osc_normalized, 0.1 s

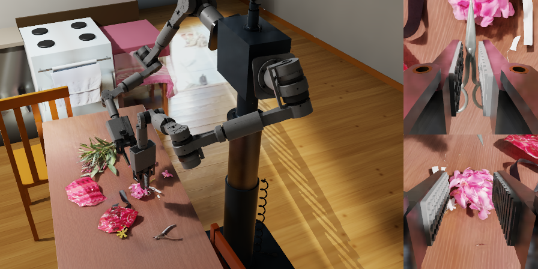R 464 -110 122, -12 81 -58, 99 16 1, 32. L 450 26 98, 2 -7 -100, -94 -34 1, 11. Base. Camera 715 1365 1261, -29 -77 -56, -93 36 0

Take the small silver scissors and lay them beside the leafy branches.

[0.000, 0.000, 0.000, 0.000, 0.000, 0.000, 0.20, -0.001, -0.035, 0.010, 0.000, 0.001, -0.037, 0.85, 0.000, 0.000, 0.000]
